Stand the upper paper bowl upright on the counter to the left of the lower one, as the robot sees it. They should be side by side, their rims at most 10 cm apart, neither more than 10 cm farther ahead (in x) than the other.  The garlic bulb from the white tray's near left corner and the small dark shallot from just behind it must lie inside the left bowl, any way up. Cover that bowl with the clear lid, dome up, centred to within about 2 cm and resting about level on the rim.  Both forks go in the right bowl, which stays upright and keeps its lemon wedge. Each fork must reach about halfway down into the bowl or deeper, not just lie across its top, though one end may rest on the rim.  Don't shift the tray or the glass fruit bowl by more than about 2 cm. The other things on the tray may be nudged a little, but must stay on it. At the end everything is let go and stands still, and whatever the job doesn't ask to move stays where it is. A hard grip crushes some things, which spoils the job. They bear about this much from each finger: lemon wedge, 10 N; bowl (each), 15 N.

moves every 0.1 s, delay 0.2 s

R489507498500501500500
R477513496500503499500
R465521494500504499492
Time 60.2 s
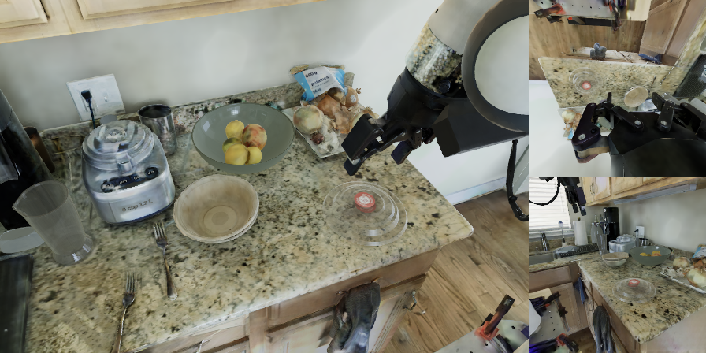C544 R541597354477596513411485457088e630537250

R456526493500505499492
R453528493499506499494
R462522495499505499500
R462521495498505499494
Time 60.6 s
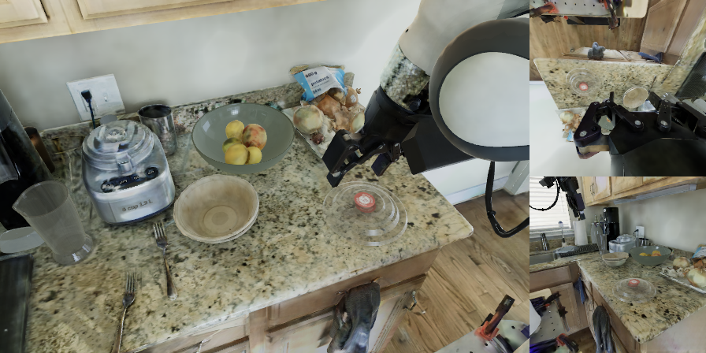C544 R533602352479597515410487459080e627535252

R459520495498505500494
R453521494499505500500
R459517495499504500500
R458518494498505500495
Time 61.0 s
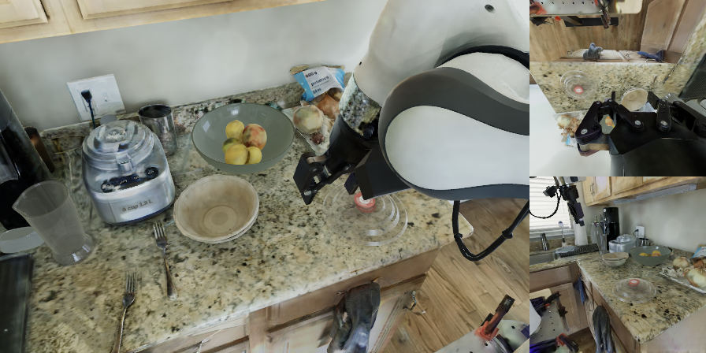C544 R524609350482597516408489463074e621531256

R456518495498505500495
R452521495498506500500
R459517497498505500500
R459519498498505499495
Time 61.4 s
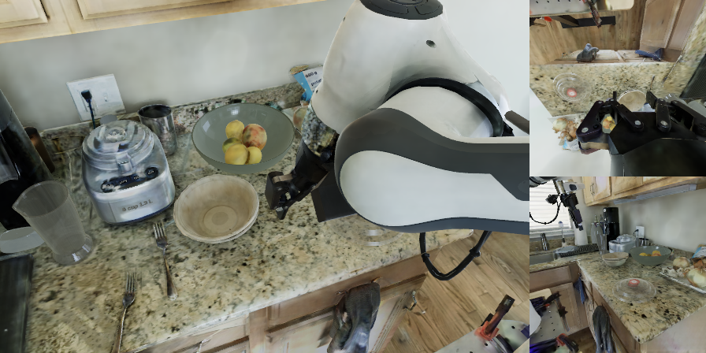C544 R514615347483597517406490466069e615527262

R458519499499506499495
R454522499499506499500
R461518500500505499500
R459519499499505499494
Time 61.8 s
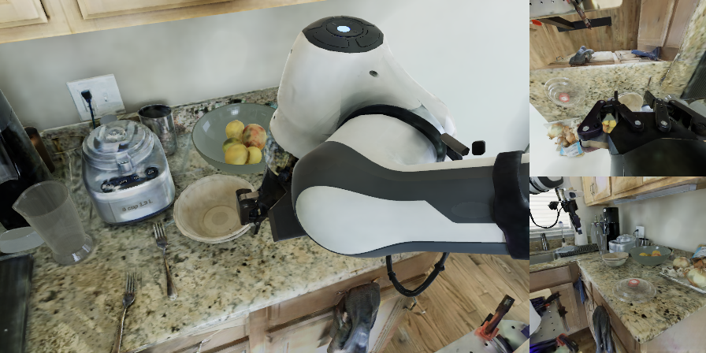C544 R503621344485597516405490471064e607523268

R458520500499505499494
R453522499499506499500
R459518499499505499500
R457519498499505499495
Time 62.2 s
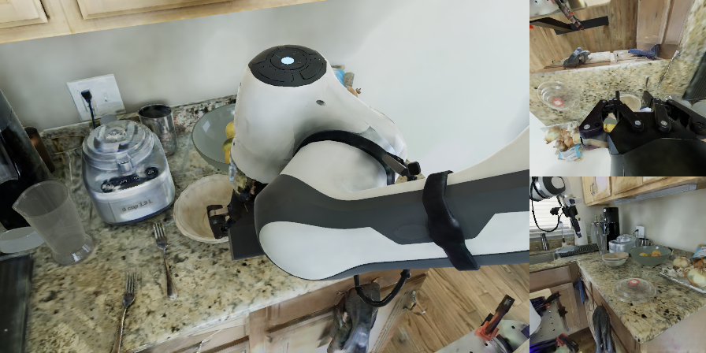C544 R493627342487598517404492475058e598521275

R455520498498505499495
R451522497498505500500
R457519497498504501500
R456520497497505501495
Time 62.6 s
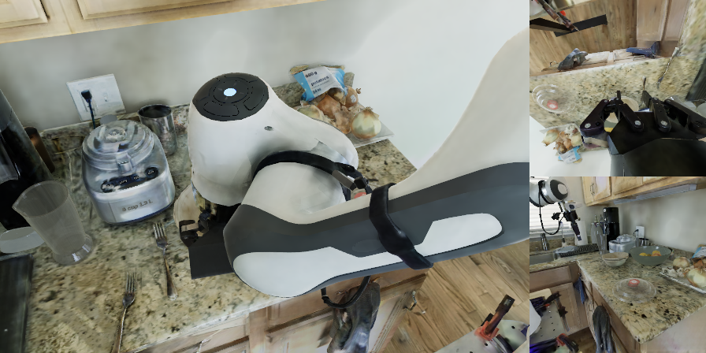C544 R483633341491598519402495479053e590521286

R454521496497505501495
R450523495496506500500
R459520494495505500500
R458522493495506499494
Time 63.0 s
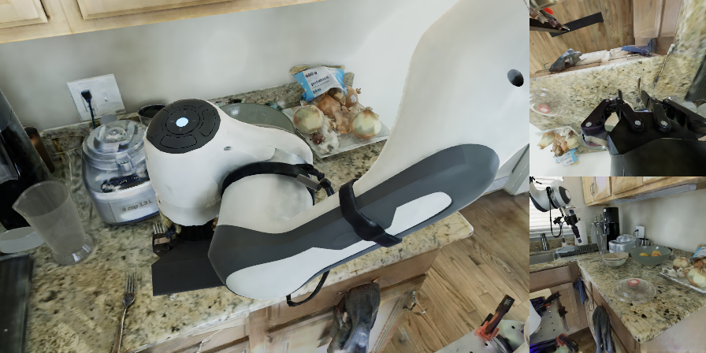C544 R473639339491597521402495482047e583522303

R458524495497506498494
R455525495498507497500
R462522495499506497500
R461523496499506497495
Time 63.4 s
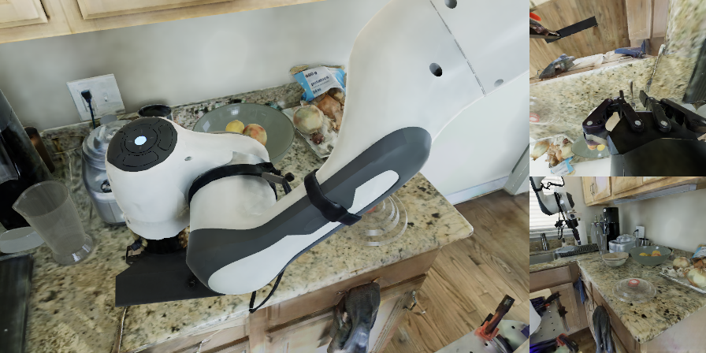C544 R462645337492598518401494486041e574528318

R459523498500506497495
R455524498500506496500
R462521499500505497500
R462521499501505497495
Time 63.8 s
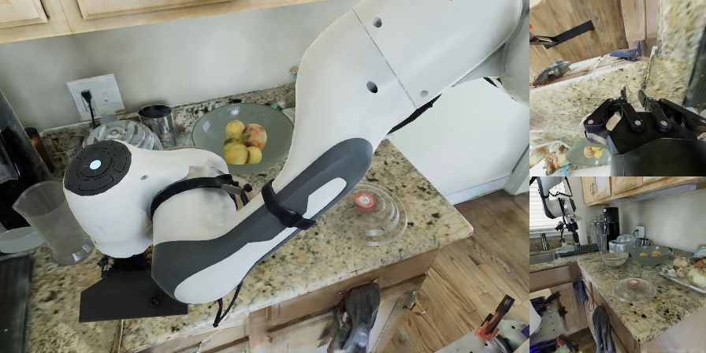C544 R452651334494598517401496491036e564536326

R464520501501506497495
R466518501502506497500
R469515501502505498500
R473513502502504498500
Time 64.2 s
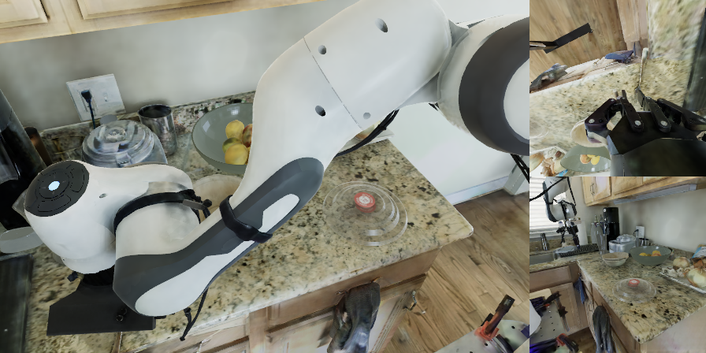C544 R442658332497599516400498494031e555545328

R481508503502503498500
R484506504502503498500
R486505505502503498500
R487504504503503498500
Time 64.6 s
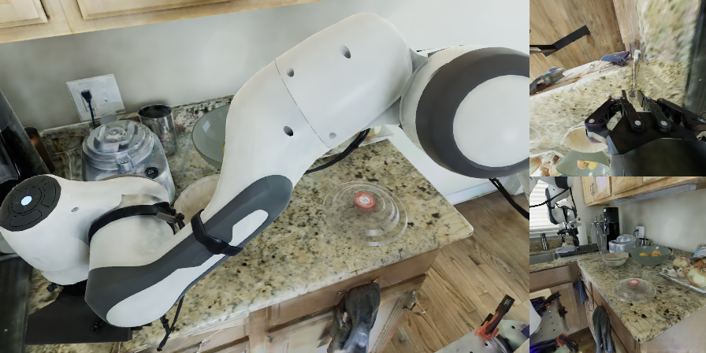C544 R436662330498599515400498497031e548551328

R488504504503503498500
R488504503503503498500
R489504503503503499500
R490503504503503499500
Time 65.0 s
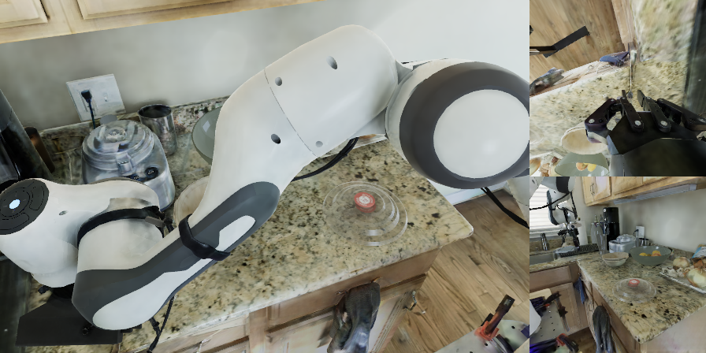C544 R433663330499599515400499498031e546555328

R493502504503502499500
R496501505503502498500
R497500505503502498500
R498499505503502499500
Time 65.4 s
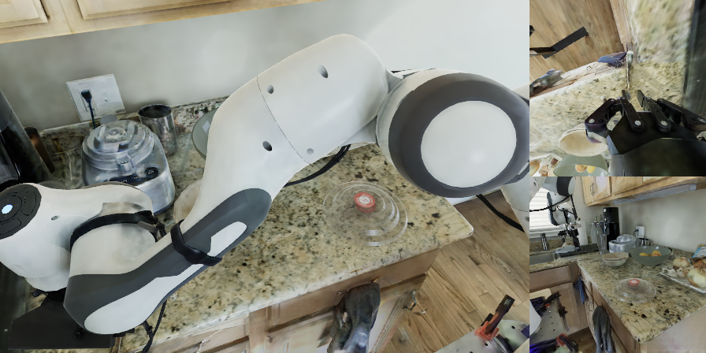C544 R431664329499599515400499499031e544557328

R498498504503502499500
R499499503
R499499502
hold
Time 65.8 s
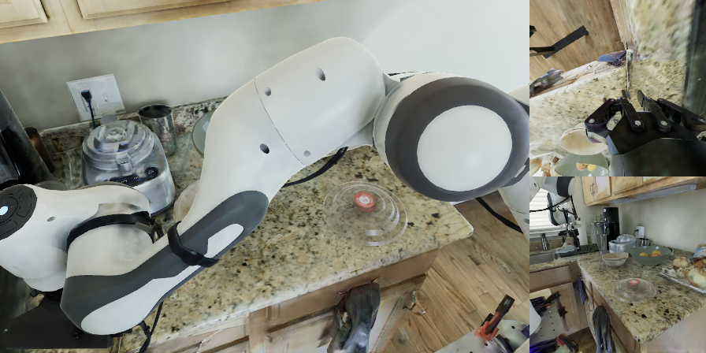C544 R430664330500599517400500500031e543557327

hold
hold
hold
hold
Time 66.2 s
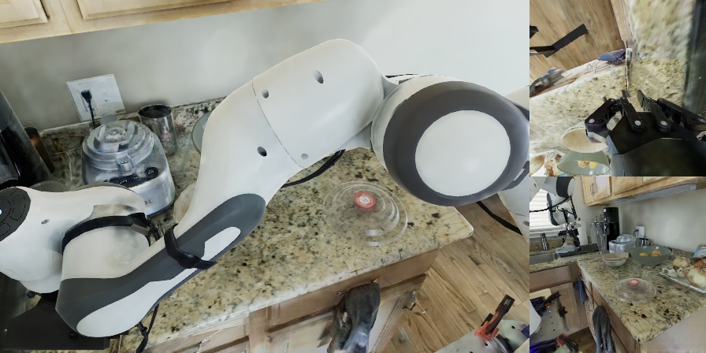C544 R430664330500598518400500501031e542558326

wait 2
R500512501
R499524503499498500500
R497535504
R494539504
R492533502499498502500
R491527502499498502500
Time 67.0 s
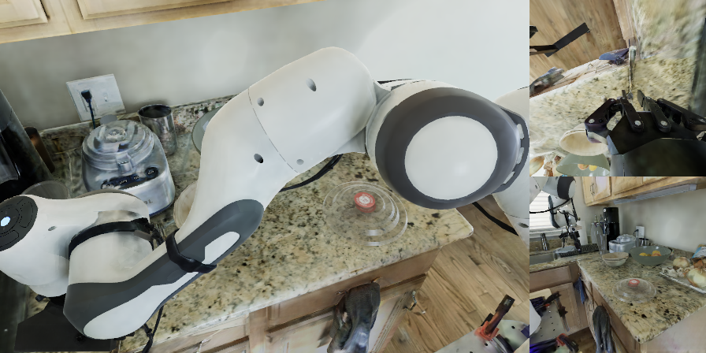C544 R431670332502598518400502500031e541560327

R491521501499498503500
R491517501500498503500
R491515501500498503500
R492510501500498502500
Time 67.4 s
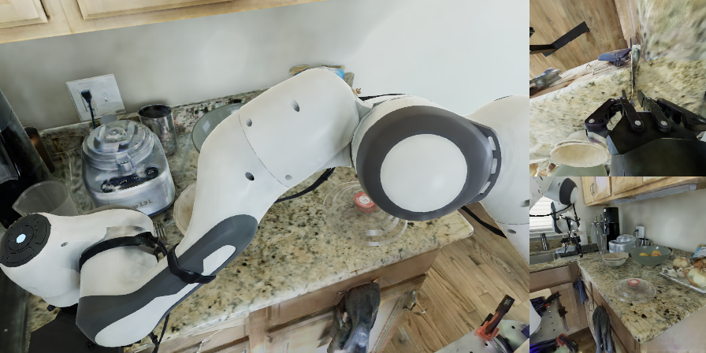C544 R431679333502598518400503500031e539565328

R492509500
R493508501499499503500
R493509501499499503500
R494510502499499503500
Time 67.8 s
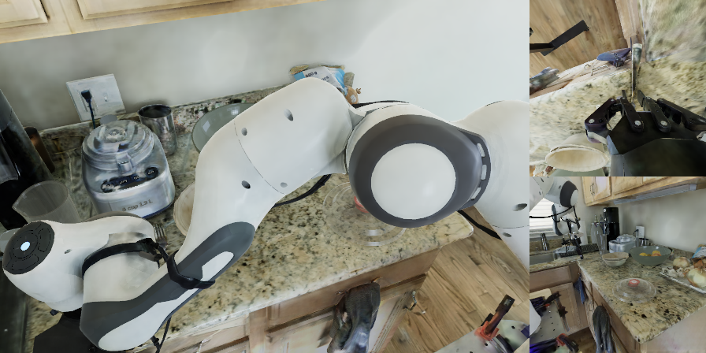C544 R430682333502598518400503499031e538567328

R494510501
R494507500
R494504499
R494502499
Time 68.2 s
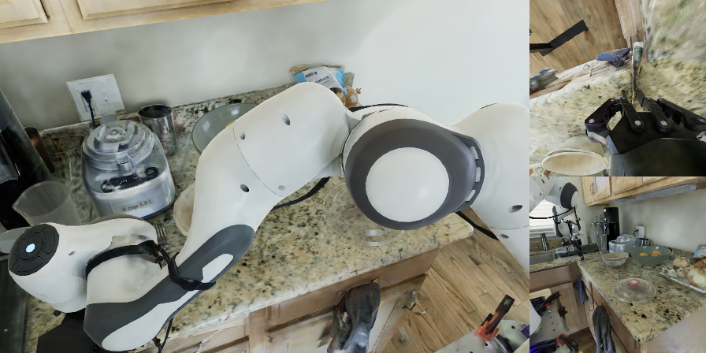C544 R430685334502598518400502499031e537568328

R494500499
R494500499
R494500499
R496501500500499502469
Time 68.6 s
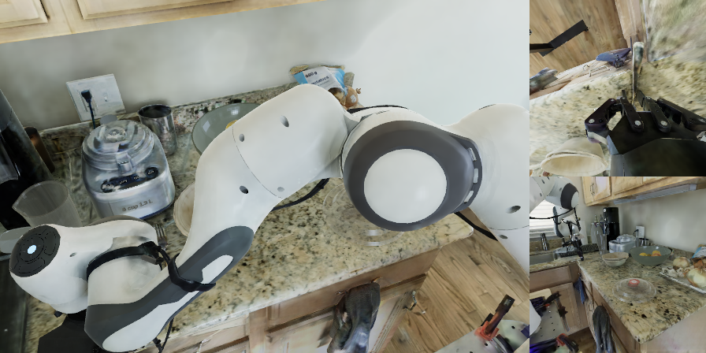C544 R430685334502598518400502499031e537569328

R498501500500499501469
R499501500500499500472
R500500500500499500481
R501500500500499500490
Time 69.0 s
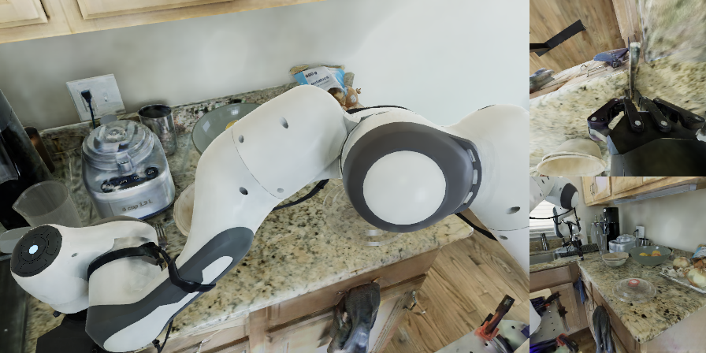C544 R429685334500598518400500499015e537569328

R501500500500499500492
R501500500500499500492
R501500500500499499492
hold
hold
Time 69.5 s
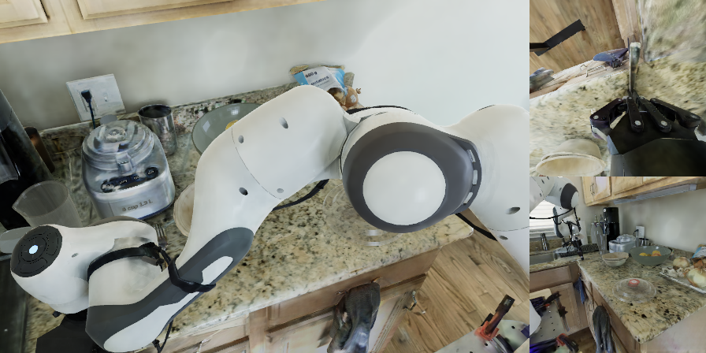C544 R428685334500598518400500498008e537569328

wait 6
R501485500
R501470500
R501452500
R502437498
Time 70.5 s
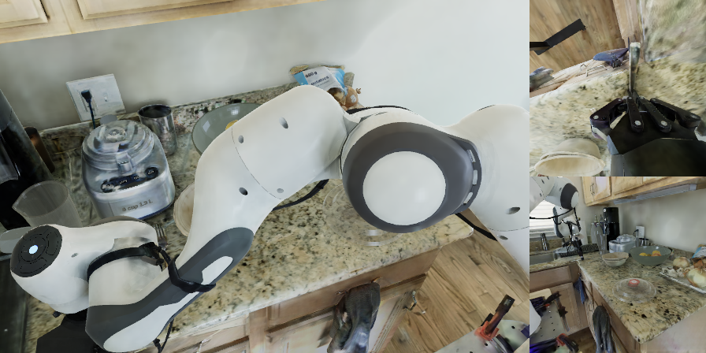C544 R428685334500598518400500497008e537568328

R504429497
R506427496
R518438500498506500492
R530451505497511500492
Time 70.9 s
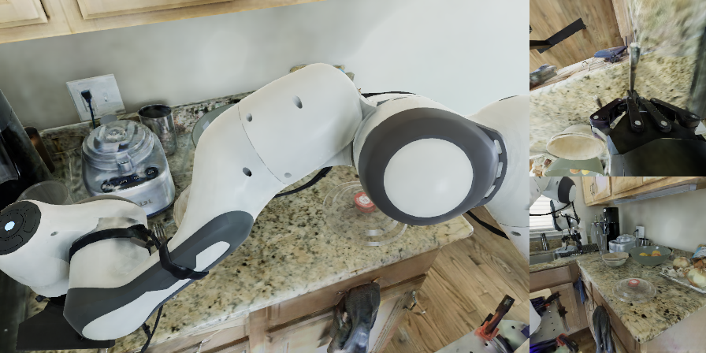C544 R427670334499598519400500497008e539562326

R544470510497516500492
R555484512497520499493
R552492509497519499492
R553495507498520501493
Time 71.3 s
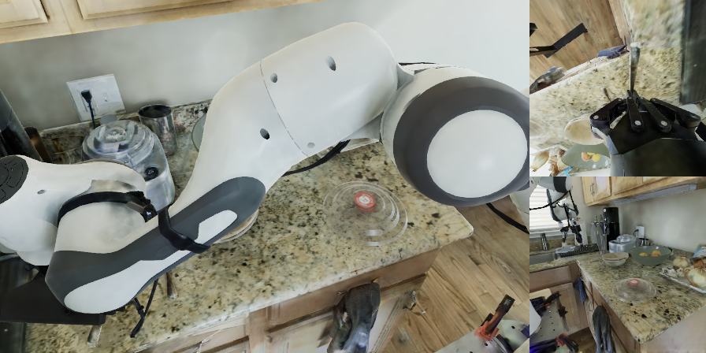C544 R431657337501598518400499506008e545554325

R553495507498521502492
R547494505498519502492
R550493507499521502493
R551493509499522503492
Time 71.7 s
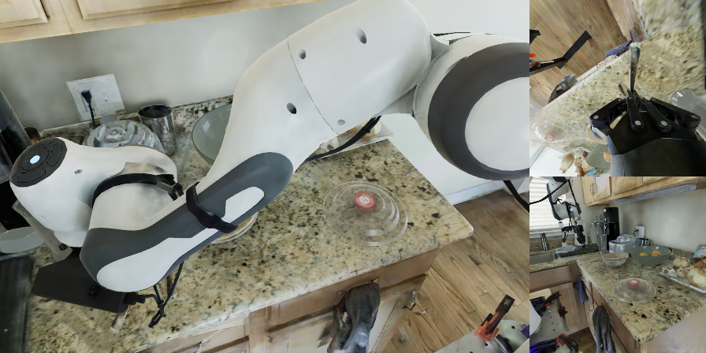C544 R444656342505599515403502524008e552547326

R546494507499520503492
R549494509500521503493
R551494509500522503492
R546494507500520503493
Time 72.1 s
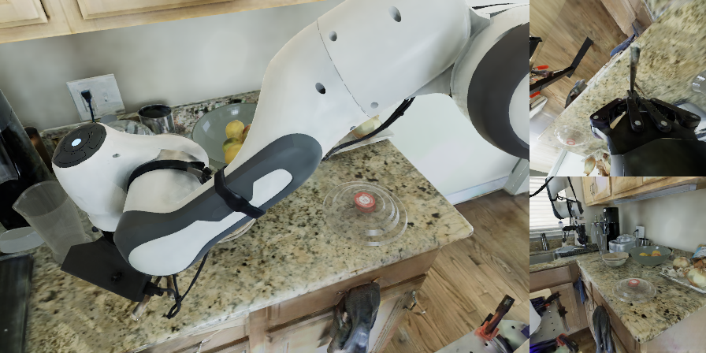C544 R455656346508599512409502541008e558540326

R542501506500518503492
R538509505500517503493
R528520502500513502492
R520527499500509502493
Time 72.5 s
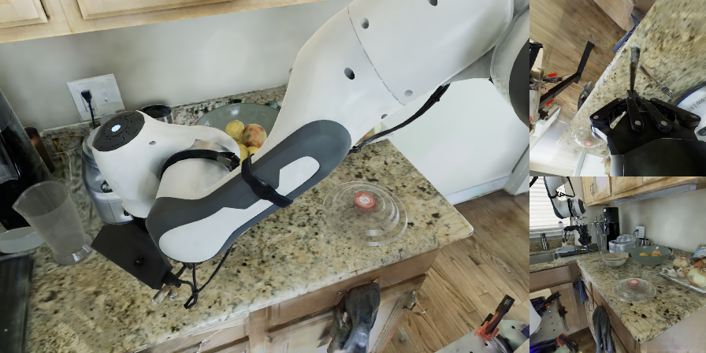C544 R466656350509599511417502556008e564535324

R511531496500505502493
R505534496500504503492
R501536497501503502493
R500538497501502502493
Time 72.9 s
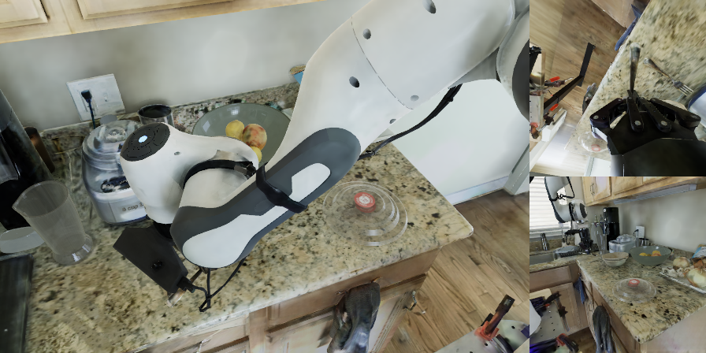C544 R472663351510599509421502562008e565535324

R499528497
R498525497501502502493
R498522498501502502493
R497520499501502502493
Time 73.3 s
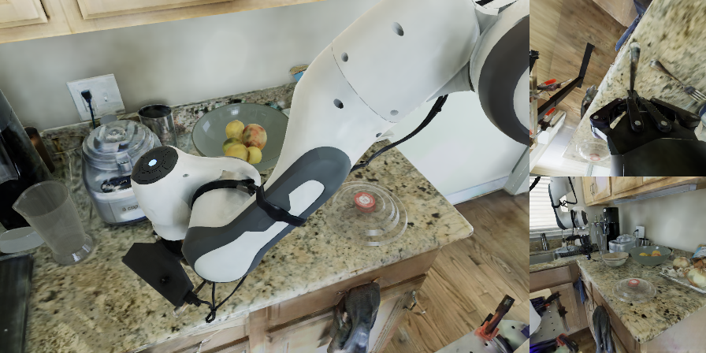C544 R473673351510599509421502562008e562539327

R497516499501502502493
R496514499501502503493
R496512499501502503493
R496511499501502503493
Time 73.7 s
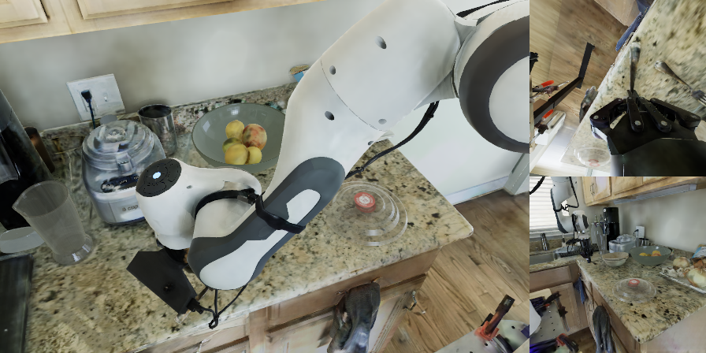C544 R473678351510599509421503562008e560541329

R496511499501502502493
R496511499501502502493
R496512499501502502493
R495509499501502502493
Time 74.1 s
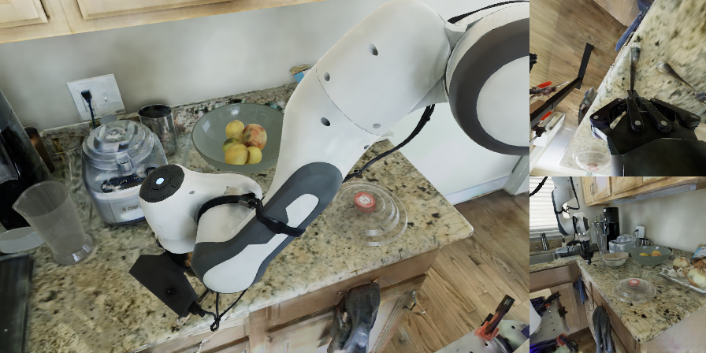C544 R473681351510599509421502562008e558542330

R495506499501502502493
R494503499501502502493
R494502500501502503493
R494501500501502503493
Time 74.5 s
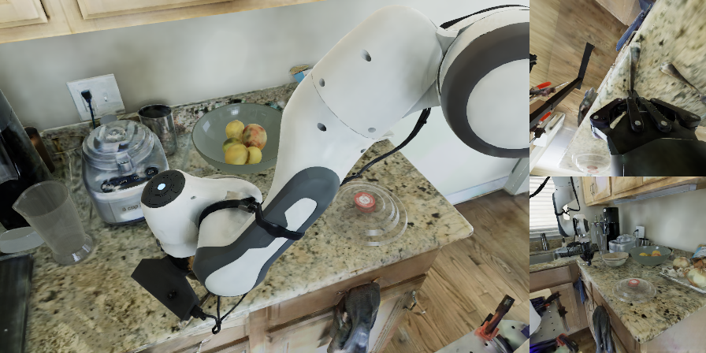C544 R473684351510599509421503562008e558543330

R495501500501502502515
R497501499501502502515
R498501499501502501514
R499501499500501501505
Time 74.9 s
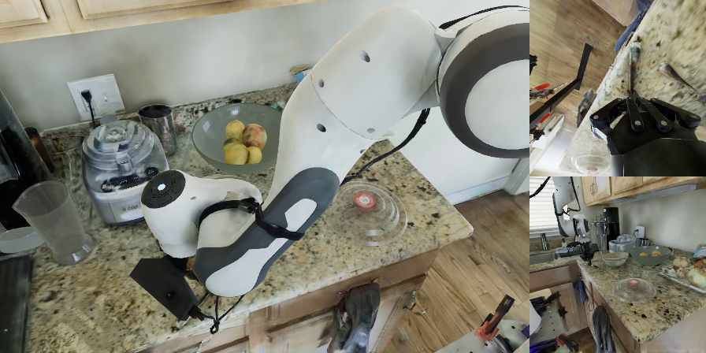C544 R472684351509599509422501563012e557544330

hold
hold
hold
hold
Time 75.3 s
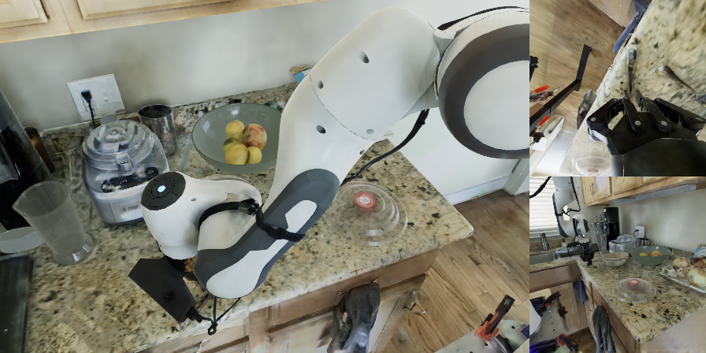C544 R472684350508599509423500563022e557544330

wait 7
R501484500
R501469500
R499448501
R499431500
R498438502501496498500
R495451503501493497500
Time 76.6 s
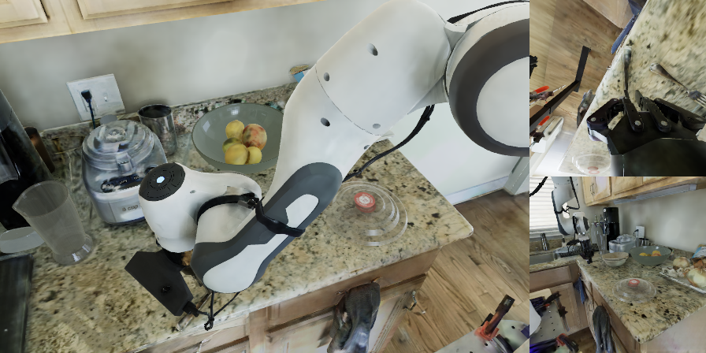C544 R470678351506599509423499564022e559541329

R493470504502485496500
R491485503502479495500
R488493505503475495500
R486495507505473495500
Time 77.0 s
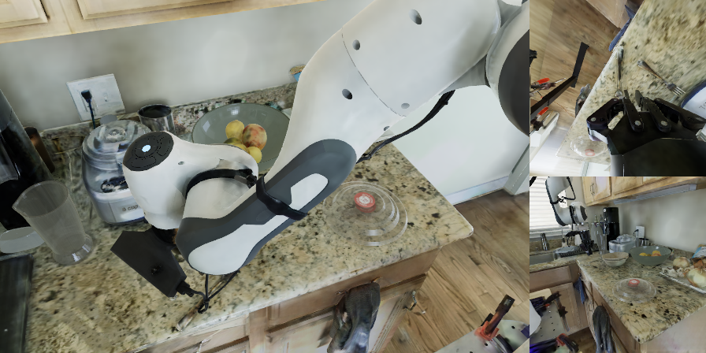C544 R467664353505599513418496558022e563536324

R482497508506472496500
R479499509506472496500
R475501511506471497500
R472502512505471497500
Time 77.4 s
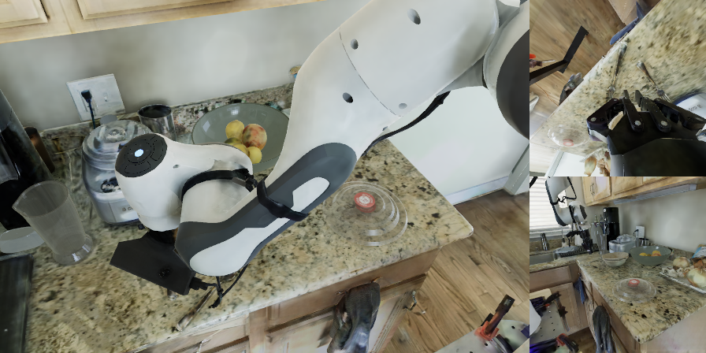C544 R465663355503598520406496535022e563537324

R471503513505471497505
R470504514506471497505
R477503511504479498500
R478503510504481498500
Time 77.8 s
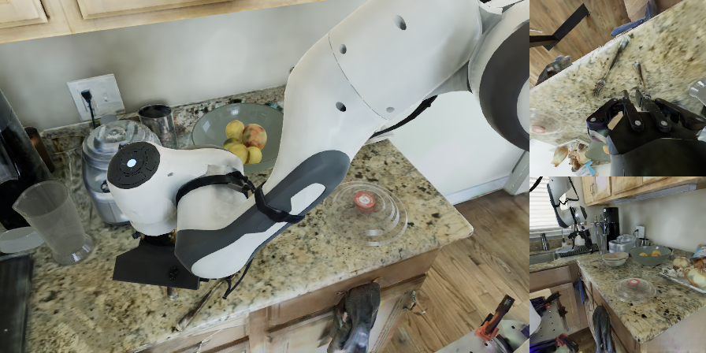C544 R459663358499597526400497508025e561539326

R479502510504482499500
R479501511504482499500
R484501509503486499500
R485501508503488498500
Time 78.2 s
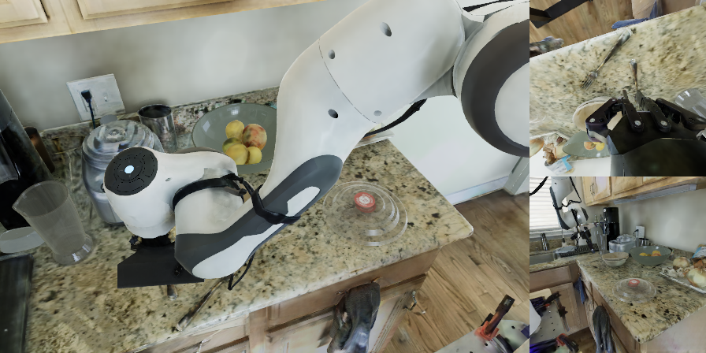C544 R454664360494596529401497489027e559541327

R486500508503489499500
R485500509504488499500
R484500509504487499500
R484501509504487499500
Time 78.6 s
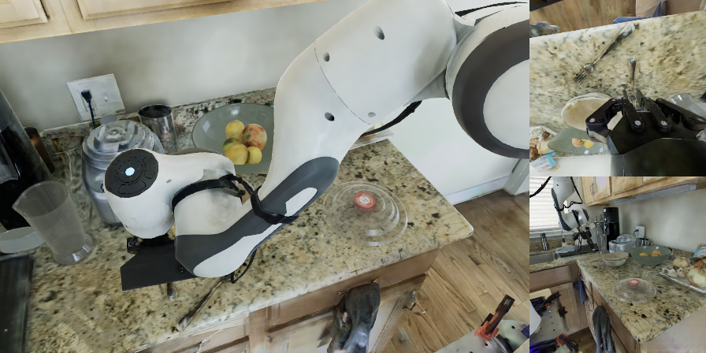C544 R451665361491595530403498478027e558542328

R487500507503491499500
R489500506502494499500
R491499505501496499500
R492499505501497499500
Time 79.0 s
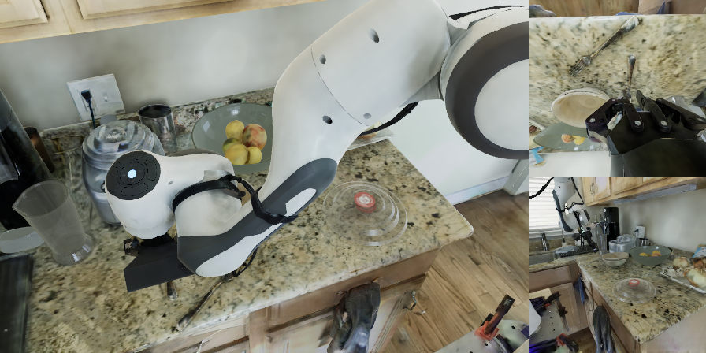C544 R449665362489594531405499469027e557543329

R493499504
R494499504
R495499503
R497500502
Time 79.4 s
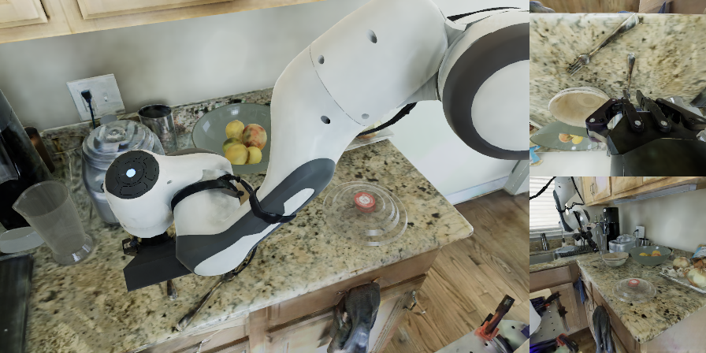C544 R448665363488594531406499467027e557544329

hold
hold
hold
R502499501
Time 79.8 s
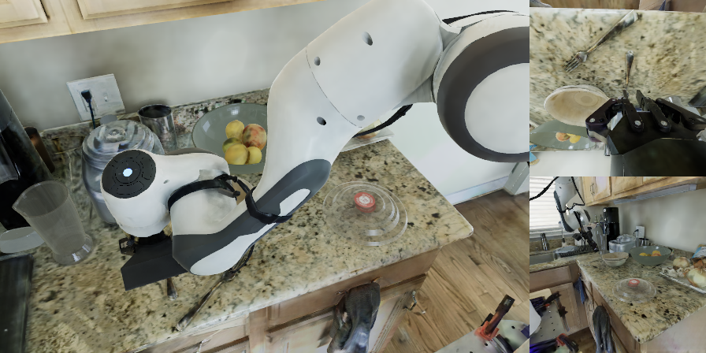C544 R447665363488594531406499465027e556544329

R502499500
R502499500
hold
hold
